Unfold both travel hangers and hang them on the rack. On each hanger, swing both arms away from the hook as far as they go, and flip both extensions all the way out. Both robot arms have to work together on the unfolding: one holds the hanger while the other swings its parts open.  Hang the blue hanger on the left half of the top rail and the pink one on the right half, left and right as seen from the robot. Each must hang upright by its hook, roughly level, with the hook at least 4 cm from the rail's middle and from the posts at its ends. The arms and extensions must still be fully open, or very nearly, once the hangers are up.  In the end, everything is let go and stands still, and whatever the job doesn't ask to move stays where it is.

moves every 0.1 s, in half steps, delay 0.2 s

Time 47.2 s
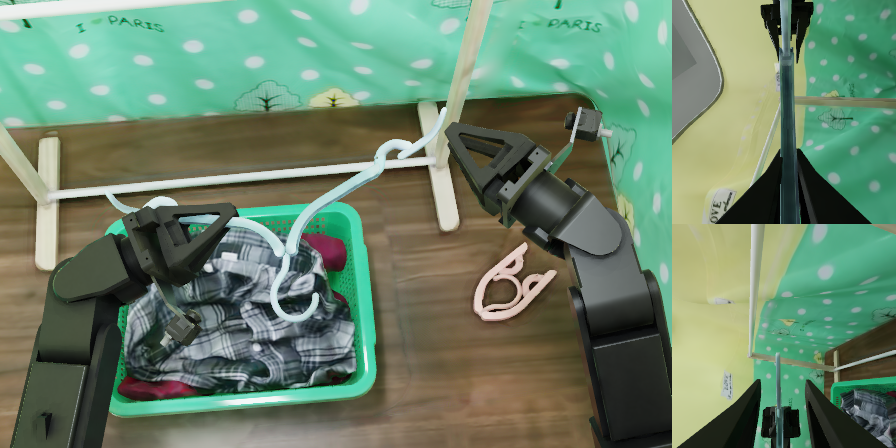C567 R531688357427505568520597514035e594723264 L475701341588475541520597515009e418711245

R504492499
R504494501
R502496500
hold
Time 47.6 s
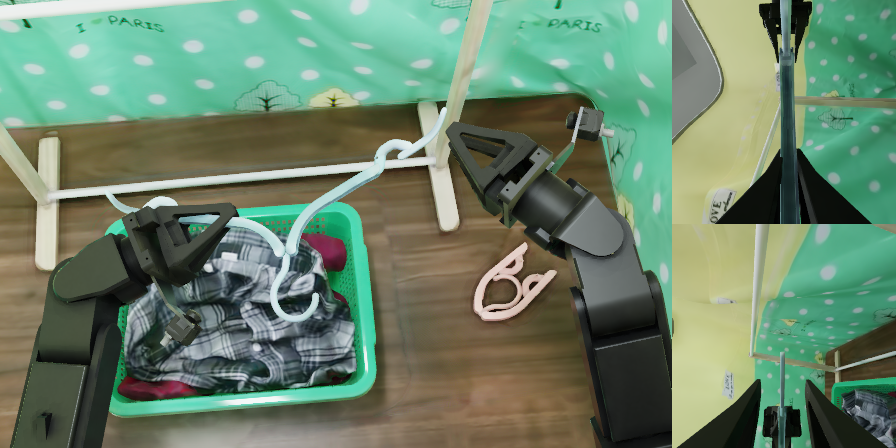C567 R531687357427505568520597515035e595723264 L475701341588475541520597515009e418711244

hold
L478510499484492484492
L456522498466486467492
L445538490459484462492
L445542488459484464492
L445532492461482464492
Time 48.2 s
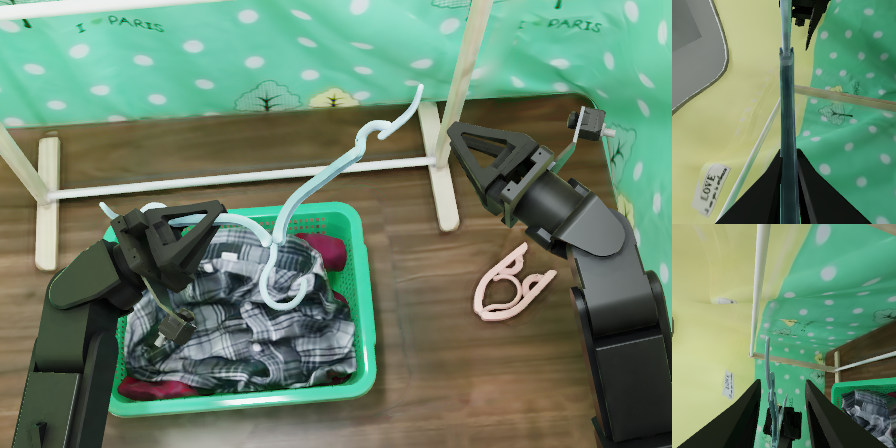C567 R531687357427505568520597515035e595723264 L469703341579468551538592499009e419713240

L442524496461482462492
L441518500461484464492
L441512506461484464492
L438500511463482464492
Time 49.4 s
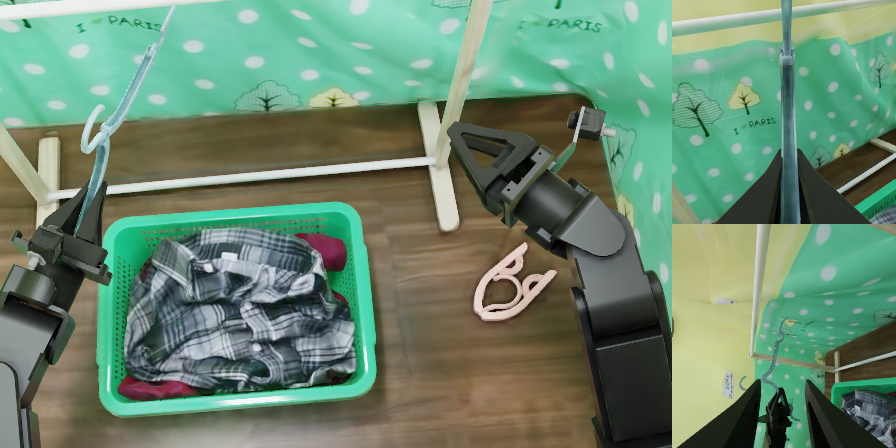C567 R531687357427505568520597515035e595723264 L433704354530496595595512471009e420715232

L500482514501498490492
L510506503
L508506501
L508506501
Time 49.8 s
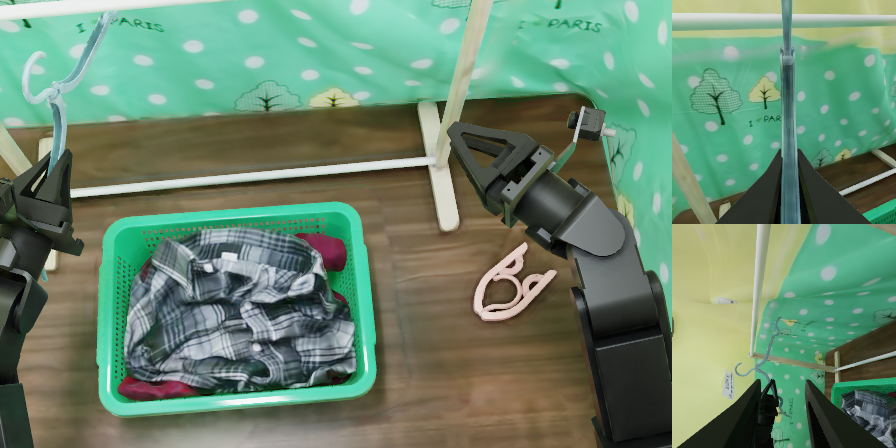C567 R531687357427505568520597515035e595723264 L428699358525500597597502475009e420714236

L508506501
L504506501
L500504502
hold
hold
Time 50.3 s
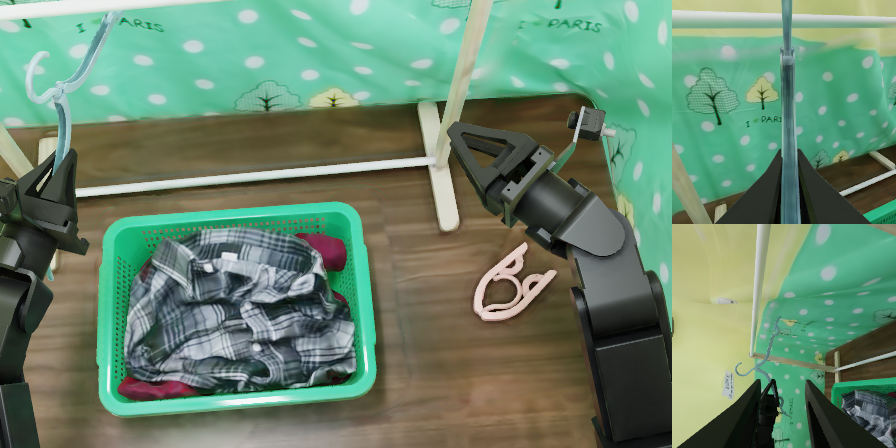C567 R531687357427505568520597515035e595723264 L429699358525499597597500475009e421715237

hold
L511496524485500504492
L519488547471498508492
L529460563477502507492
L536458560485504506492
L523480536491502505492
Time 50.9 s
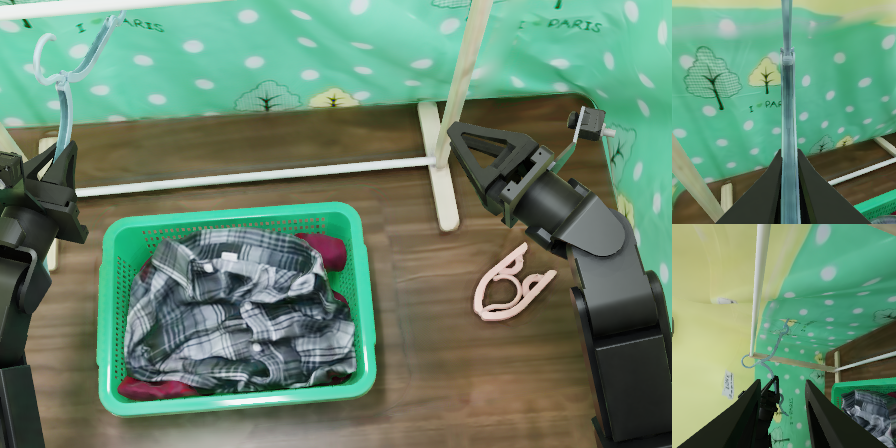C567 R531687357427505568520597515035e595723264 L430699365523517596597499477009e421713243

L516502531493502503492
L512512532492502503491
L512504530494502501492
L511506522
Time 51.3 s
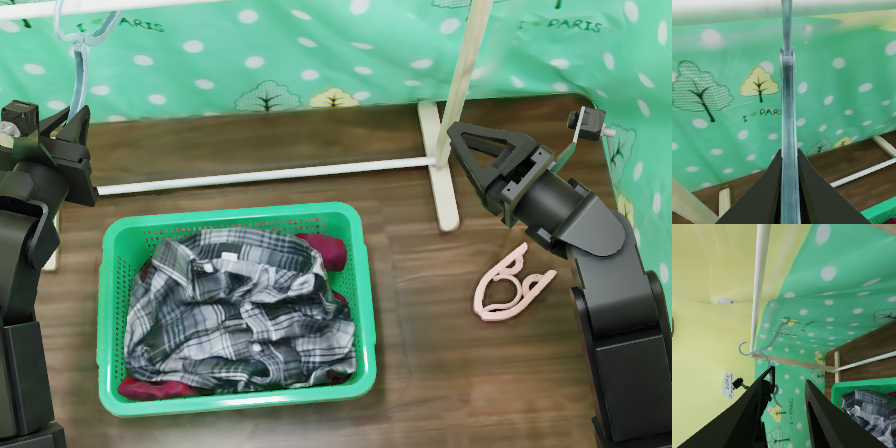C567 R531687357427505568520597515035e595723264 L433697371523523595597500477010e421711251

L510516518
L510520518496502501491
L510508514
L507504509
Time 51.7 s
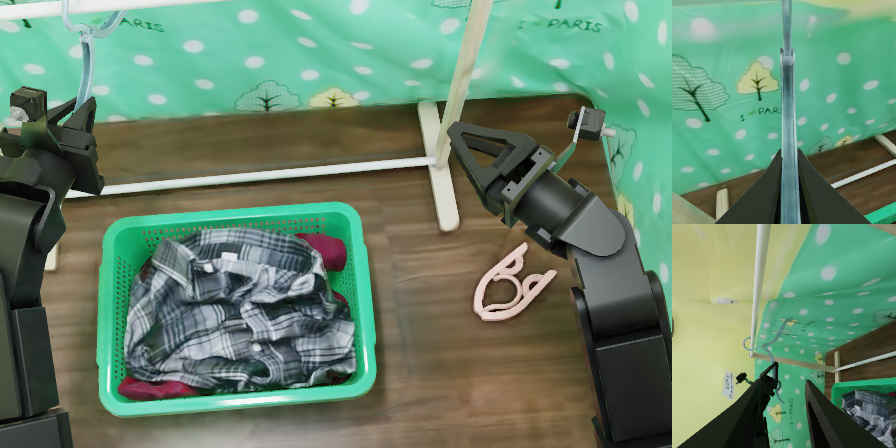C567 R531687357427505568520597515035e595723264 L433700374523525594597499477010e422710254

L507508507
L509514505
L509516505
L509514505
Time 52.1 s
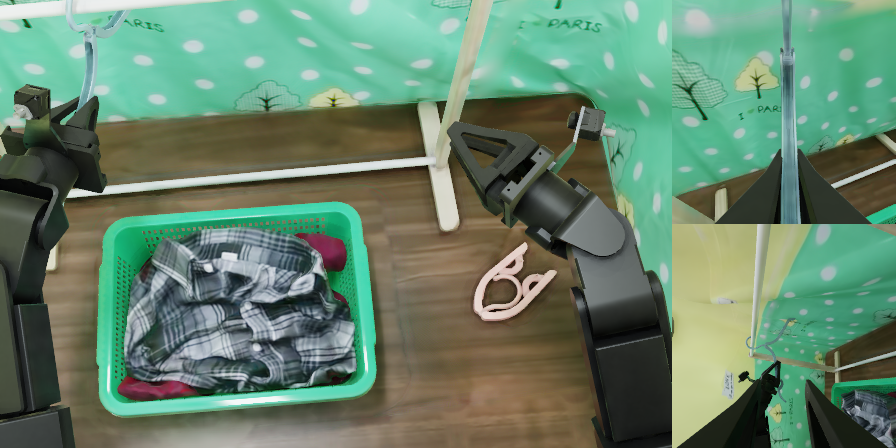C567 R531687357427505568520597515035e595723264 L433701375522525594597499477010e422710255

L508512503
L508508501
L510504501
L510504501
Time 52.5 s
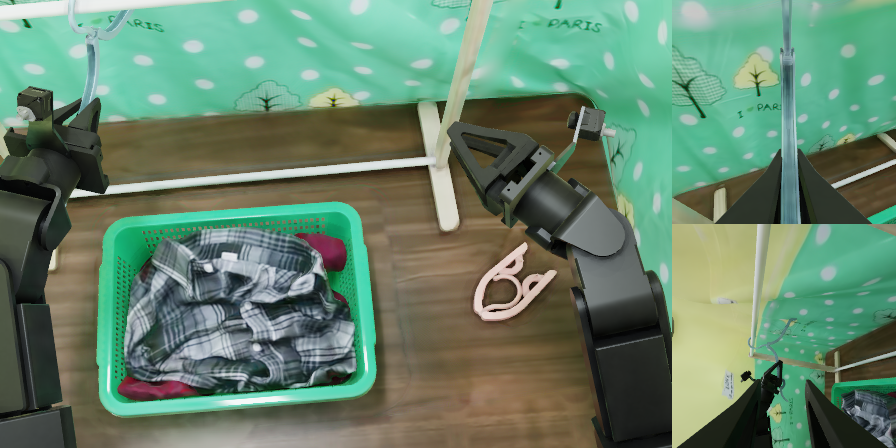C567 R531687356427505568520597515035e595723264 L433702375522525594597499477010e422710255

L510504501
L508504501
L506502501
hold
hold
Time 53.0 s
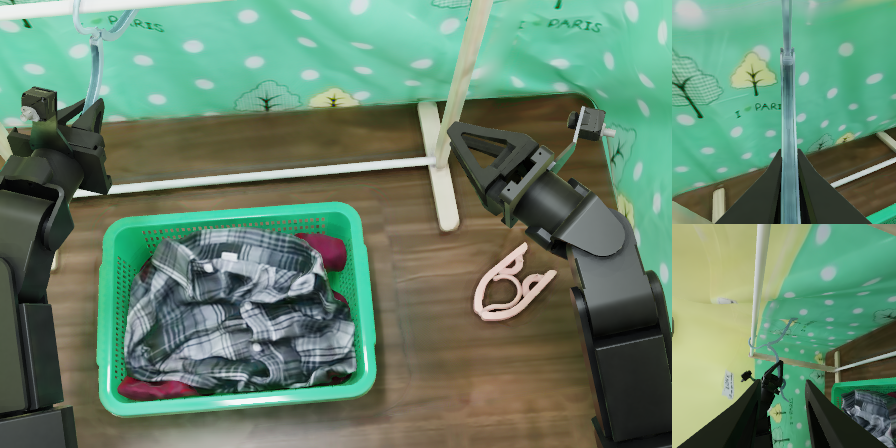C567 R531687356427505568520597515035e595723264 L434703376523525594597500476010e422710255

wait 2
L500500502500500500527
L500500502500500500527
L500500500500500500522
L500498500500500500505
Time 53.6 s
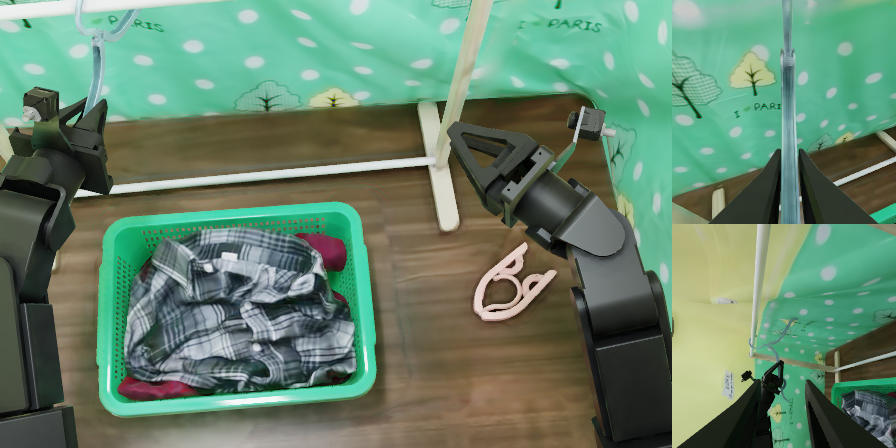C567 R531687356427505568520597515035e595723264 L434703376523526594597500476031e422710255

hold
hold
hold
L492488471
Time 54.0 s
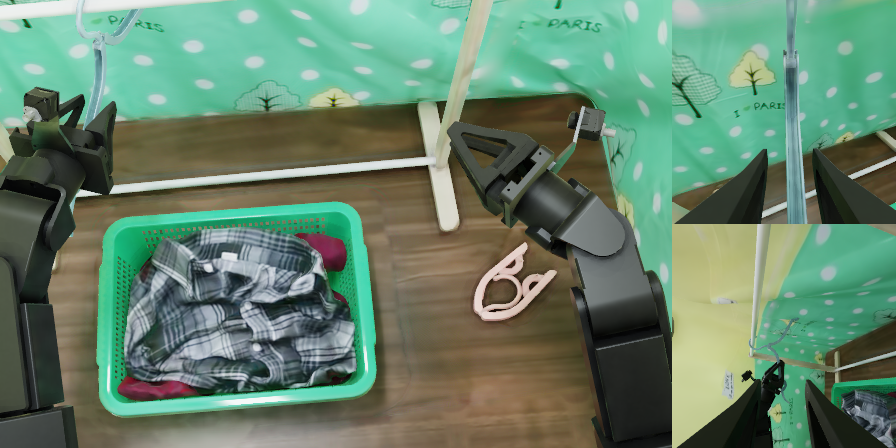C567 R531687356427505568520597515035e595723264 L434703376523526594597500476035e422710255

L484480441
L477476424
L465484422
L455478423501496506500
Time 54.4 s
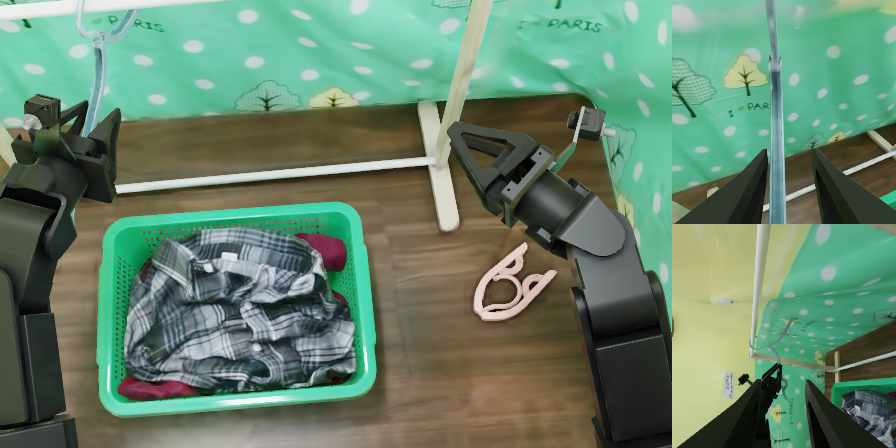C567 R531687356427505568520597515035e595723264 L437701369526525593596497474035e422712250

L447472422503494508500
L457480447501496508500
L469488473499498508500
L473492488501498508500
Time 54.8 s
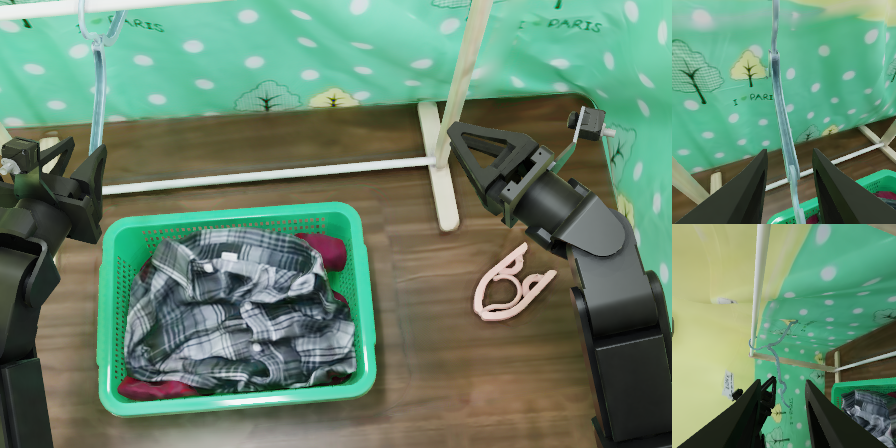C567 R531687356427505568520597515035e595723264 L434699358526524594597497474035e421714241

L471492488501498508500
L471492488499498508500
L471494488499496508500
L479494491
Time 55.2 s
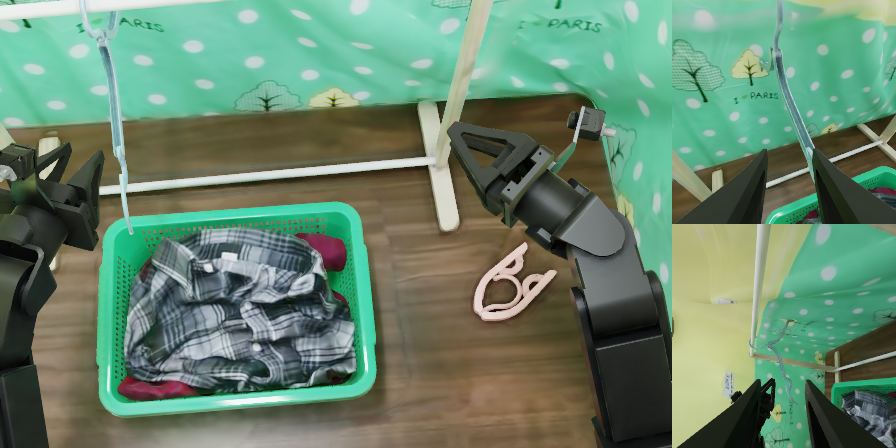C567 R531687356427505568520597515035e595723264 L433698357525525594597498474035e420714240

L493500493
L493504495
L494500497
L496500499
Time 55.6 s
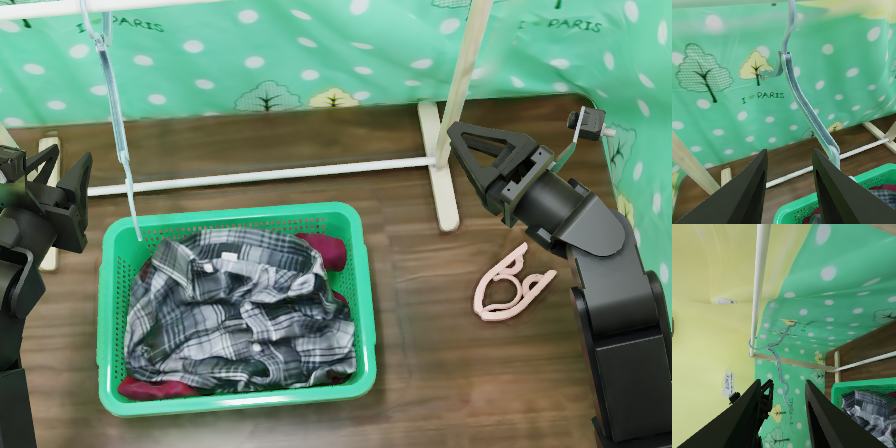C567 R531687356427505568520597515035e595723264 L431698356524525594597500475035e418713239

hold
hold
hold
hold
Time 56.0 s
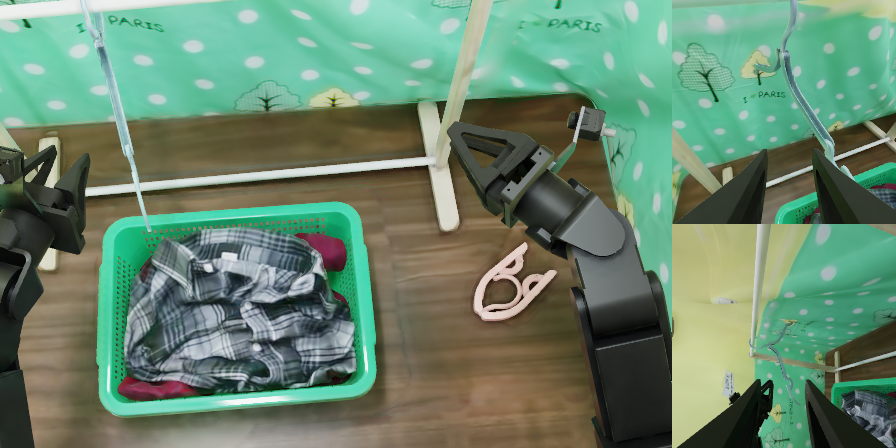C567 R531687356427505568520597515035e595723264 L431698356524525594597500476035e418713238

hold
hold
hold
hold
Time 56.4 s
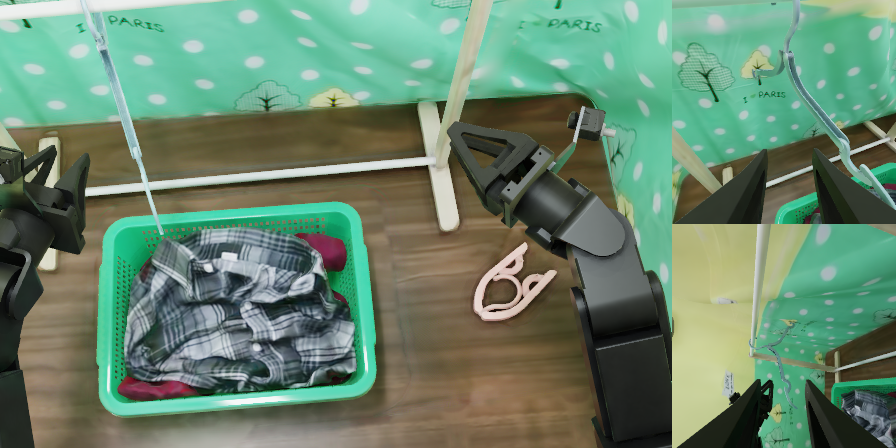C567 R531687356427505568520597515035e595723264 L431698356524525594597500476035e418713238

hold
hold
hold
hold
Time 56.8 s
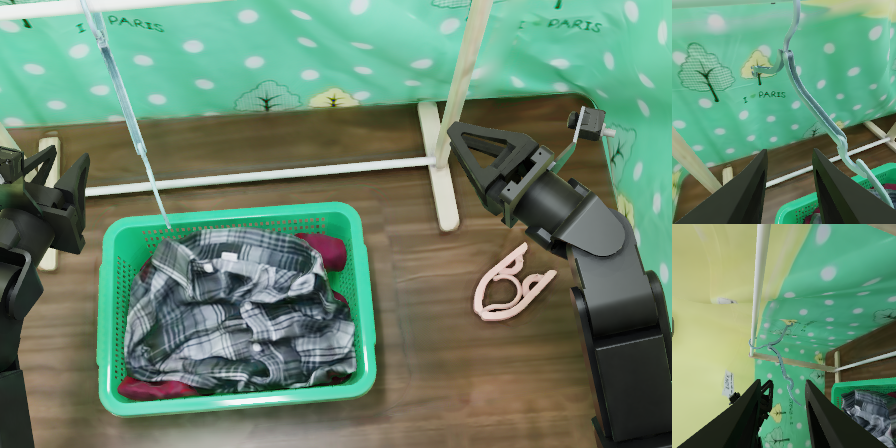C567 R531687356427505568520597515035e595723264 L431698356524525594597500476035e418713238

hold
hold
hold
hold
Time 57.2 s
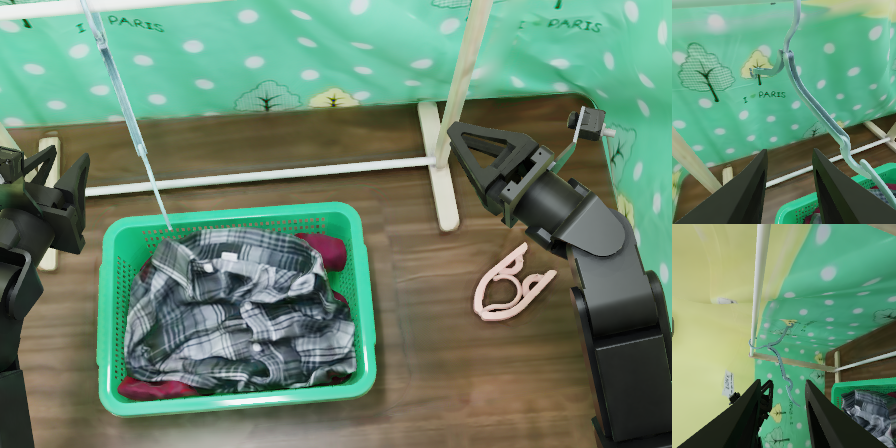C567 R531687356427505568520597515035e595723264 L431698356524525594597500476035e418713238

hold
hold
hold
hold
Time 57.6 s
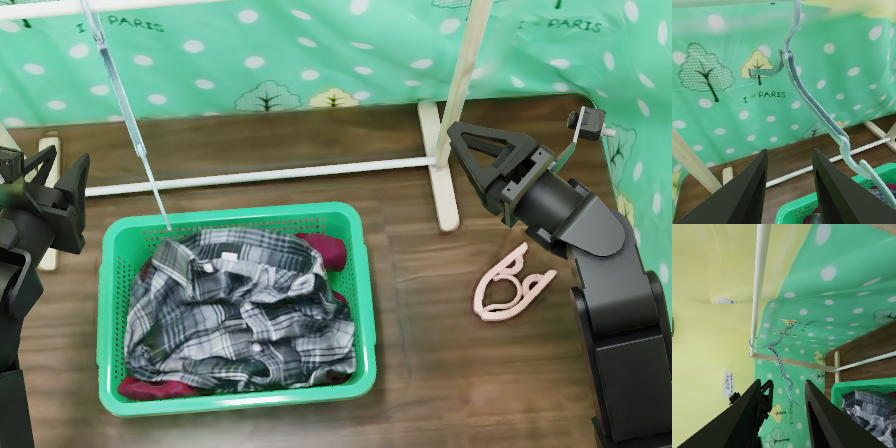C567 R531687356427505568520597515035e595723264 L431698356524525594597500476035e418713238

hold
hold
hold
hold
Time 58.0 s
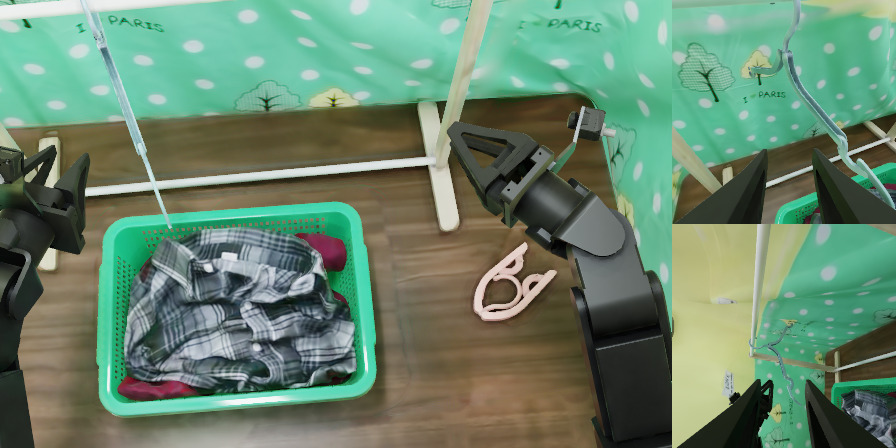C567 R531687356427505568520597515035e595723264 L431698356524525594597500476035e418713238

hold
hold
hold
hold
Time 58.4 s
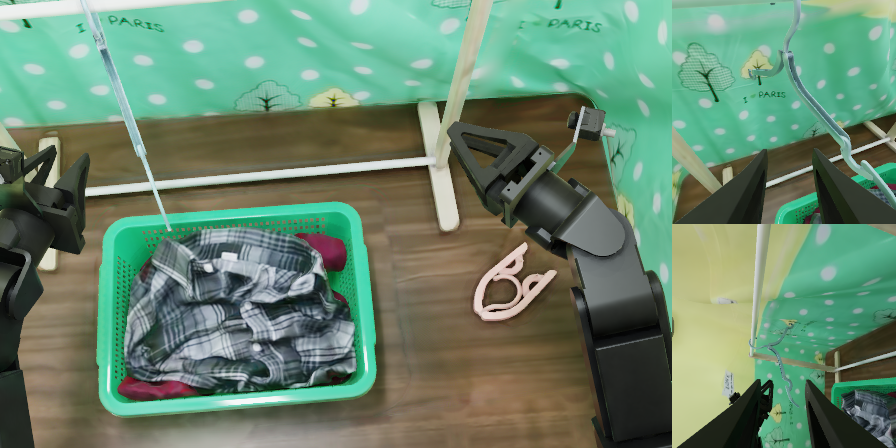C567 R531687356427505568520597515035e595723264 L431698356524525594597500476035e418713238

hold
hold
hold
hold
